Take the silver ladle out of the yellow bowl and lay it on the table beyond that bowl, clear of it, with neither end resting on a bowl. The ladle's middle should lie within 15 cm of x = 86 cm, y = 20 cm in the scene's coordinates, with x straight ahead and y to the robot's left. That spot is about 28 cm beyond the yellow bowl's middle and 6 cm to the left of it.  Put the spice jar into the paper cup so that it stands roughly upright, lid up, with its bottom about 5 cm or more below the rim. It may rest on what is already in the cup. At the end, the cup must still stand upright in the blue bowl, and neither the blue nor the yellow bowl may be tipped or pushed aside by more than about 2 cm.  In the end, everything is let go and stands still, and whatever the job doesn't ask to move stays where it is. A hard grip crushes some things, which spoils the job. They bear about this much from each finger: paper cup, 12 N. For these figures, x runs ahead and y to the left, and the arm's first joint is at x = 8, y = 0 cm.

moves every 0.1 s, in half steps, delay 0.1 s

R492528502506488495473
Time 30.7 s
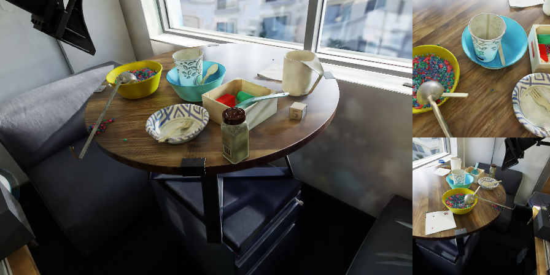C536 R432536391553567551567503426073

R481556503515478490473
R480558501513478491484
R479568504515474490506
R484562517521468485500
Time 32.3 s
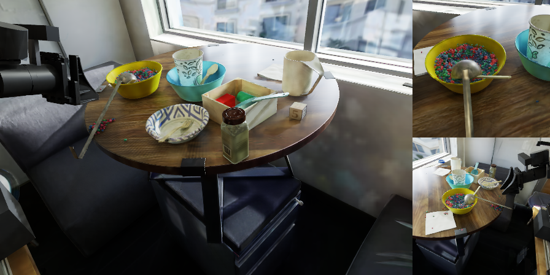C536 R422564392536537586592504460047

R485538501504486498500
R487532502505488497500
R487532500504488495500
R484536499504488498500
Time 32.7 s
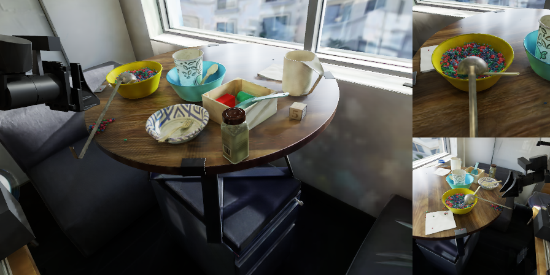C536 R421567393532533589594503465047

R487530497502490499500
R487524497500494500500
R489518497
R488520495
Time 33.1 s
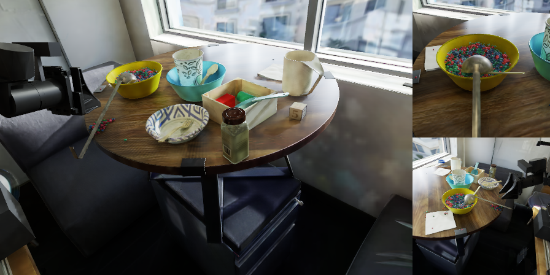C536 R421568393531531590594501467047

R487524493497496504500
R486526494496496506500
R488524495496498506500
R494516496
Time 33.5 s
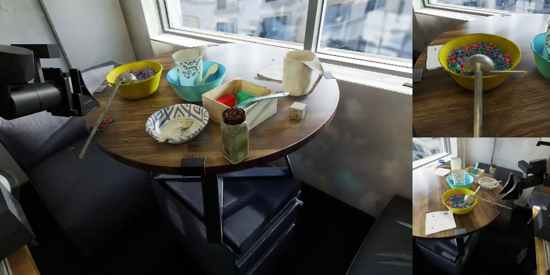C536 R420570393530531590595502468047

R496508497
hold
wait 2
R501518506
R502532513498500501500
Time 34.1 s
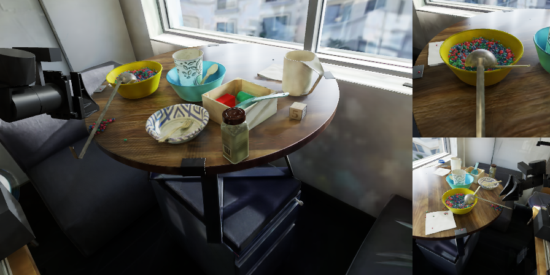C536 R419571393529532590595503469047

R501540515
R505522513
R512506514503502492500
R517498516504502491500
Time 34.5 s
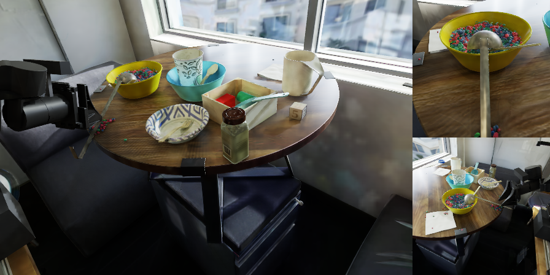C536 R418579394527535590595505470047

R514504515504502494500
R509508513
R508508512
R508506512500504496500
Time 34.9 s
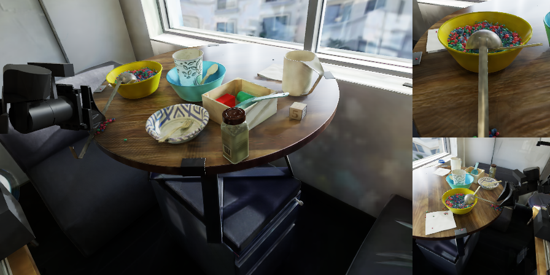C536 R419581395526535590595504471047

R508508512
R509502509
R510500506
R509496504
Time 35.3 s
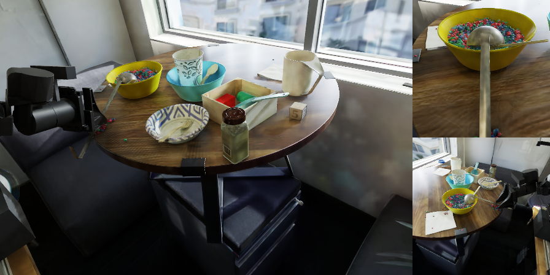C536 R419583396526535590596503471047

R506496504
R505498504
R504498503
R504498503
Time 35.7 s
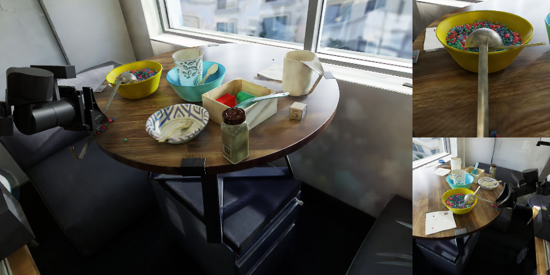C536 R419582396528534590595502470047

hold
hold
hold
hold
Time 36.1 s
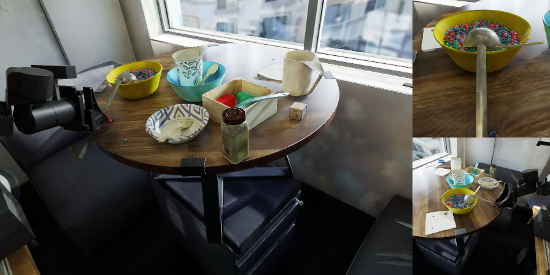C536 R420583396529535589595502469047

R501498502502500499460
R501498502502500499460
R501498502502500499467
R500500500500498500489
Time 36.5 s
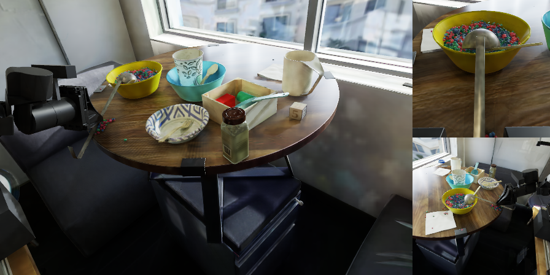C536 R420582396529534589595502468011

R500500500500498500490
R500500500500498500490
R500500500500498500490
R499470503
R501442506
R505398522500500500490
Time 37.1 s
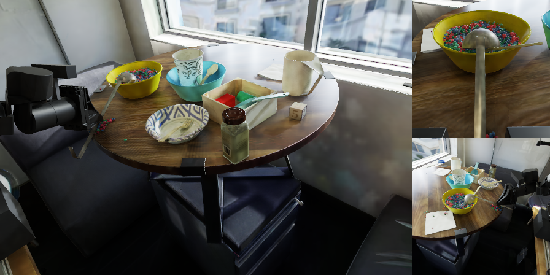C536 R420580396529535589595503468010

R512368537
R516378566499508503490
R519408580494514510490
R519464580489520514490
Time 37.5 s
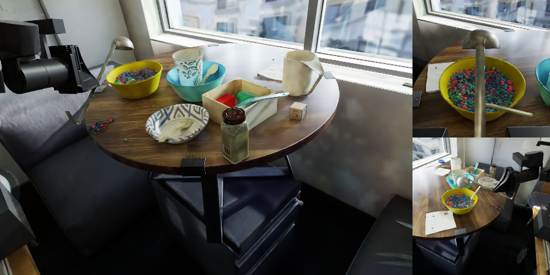C536 R423556409529527592596498471010

R526500572488524515490
R531514565490526512490
R530508545493522508490
R533490555498522501490
